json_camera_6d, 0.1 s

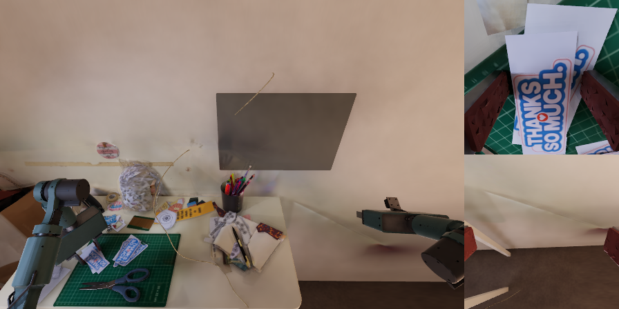R 423 179 646, 3 14 99, 100 4 -4, 86. L -446 312 693, 0 81 59, 55 -49 67, 47. Base. Camera 678, 0 -81 -59
{"right": {"position": [0.423, 0.179, 0.646], "rotation": [0.044, -0.990, 0.137, 0.999, 0.040, -0.036], "gripper": 0.086}, "left": {"position": [-0.446, 0.312, 0.693], "rotation": [-0.833, -0.327, 0.446, 0.553, -0.493, 0.672], "gripper": 0.047}, "base": [0.000, 0.000, 0.000]}

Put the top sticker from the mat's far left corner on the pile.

{"right": {"position": [0.423, 0.179, 0.646], "rotation": [0.045, -0.989, 0.138, 0.999, 0.041, -0.036], "gripper": 0.086}, "left": {"position": [-0.445, 0.312, 0.695], "rotation": [-0.833, -0.328, 0.446, 0.553, -0.496, 0.670], "gripper": 0.030}, "base": [0.000, 0.000, 0.000]}
